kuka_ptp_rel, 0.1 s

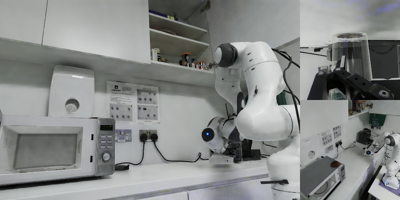R joints -23 7 2 -138 -123 135 150, 525 -313 49, 46 -81 -36, 87 49 0, 88. Camera -349 605 119, 88 -40 26, -40 -91 -4

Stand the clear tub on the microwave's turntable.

PTP_REL {A1 -0.57, A2 0.81, A3 -0.71, A4 1.21, A5 -1.16, A6 0.89, A7 0.23}
